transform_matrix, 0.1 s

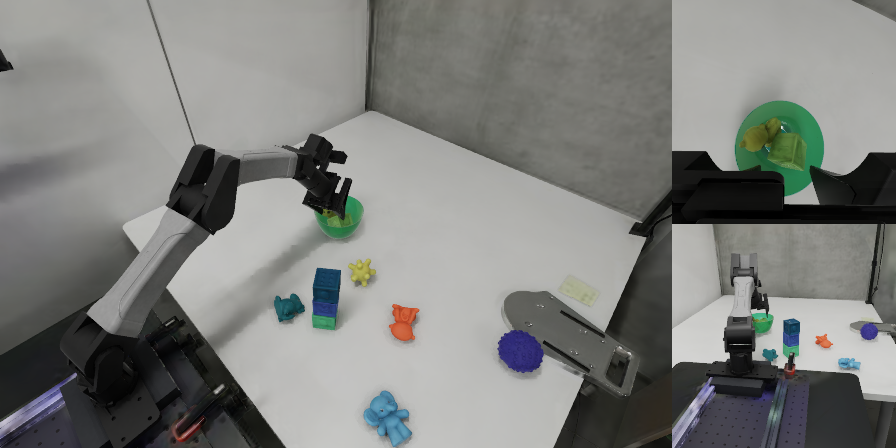R 603 96 98, 59 -4 -81, 20 -96 20, 74. Camera 108 -412 731, 52 51 -69, 70 -71 0
matrix: 0.785 0.202 0.586 0.603 0.279 -0.959 -0.044 0.096 0.553 0.198 -0.809 0.098; gripper: 0.074

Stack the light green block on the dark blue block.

matrix: 0.794 0.205 0.572 0.611 0.279 -0.959 -0.044 0.090 0.539 0.194 -0.819 0.081
